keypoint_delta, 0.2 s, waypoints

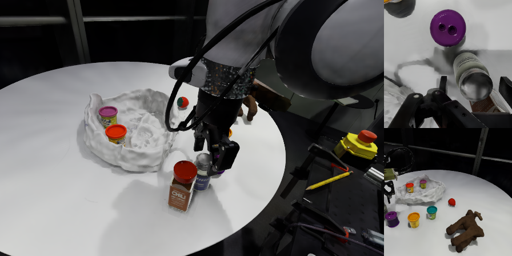R 69 287 284, 1 100 0, 36 -1 -93, 66. Camera 366, 8 58 81, 99 -14 0

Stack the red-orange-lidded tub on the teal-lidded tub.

R499498500501501496498501505
